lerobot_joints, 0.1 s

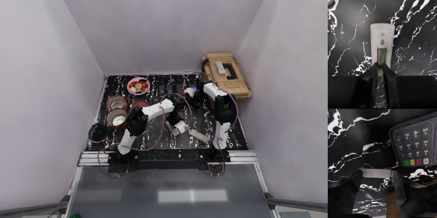R joints 9 118 90 -55 -11 -56, 395 -241 33, 8 19 -98, 92 -40 0, 61. L joints -55 123 103 -75 20 94, 212 -33 64, -31 -16 -94, -54 84 3, 9. Camera -179 32 952, 50 0 -86, -1 -100 0
{"right_j1.pos": 9.1, "right_j2.pos": 118.3, "right_j3.pos": 90.0, "right_j4.pos": -54.8, "right_j5.pos": -11.1, "right_j6.pos": -56.1, "right_grip.pos": 66, "left_j1.pos": -54.7, "left_j2.pos": 122.8, "left_j3.pos": 103.5, "left_j4.pos": -74.5, "left_j5.pos": 20.0, "left_j6.pos": 93.9, "left_grip.pos": 10}

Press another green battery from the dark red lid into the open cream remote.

{"right_j1.pos": 9.1, "right_j2.pos": 118.3, "right_j3.pos": 90.0, "right_j4.pos": -54.8, "right_j5.pos": -11.1, "right_j6.pos": -56.1, "right_grip.pos": 60, "left_j1.pos": -55.9, "left_j2.pos": 121.4, "left_j3.pos": 101.9, "left_j4.pos": -72.8, "left_j5.pos": 21.8, "left_j6.pos": 94.8, "left_grip.pos": 0}
